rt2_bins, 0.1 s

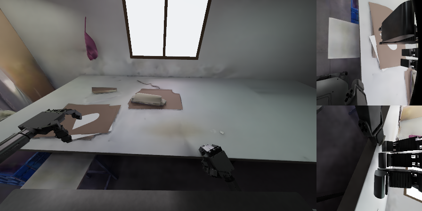R 387 -292 2, 55 38 -74, -83 13 -55, 0, tips -61 -83 121, -60 -94 118, -31 -89 86, -6 -90 64. L 403 474 218, 2 -17 -99, 91 41 -5, 123, tips -61 49 146, -93 188 127, -70 213 122, -11 105 33. Base. Camera 52 -1 664, 79 0 -61, 1 -100 1

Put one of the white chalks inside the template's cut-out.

0 128 129 133 128 128 128 255 128 128 128 128 128 128 128 128 128 128 128 128 128 128 128 128 128 128 11 128 128 128 128 128 128 128 128 128 128 128 128 128 128 128
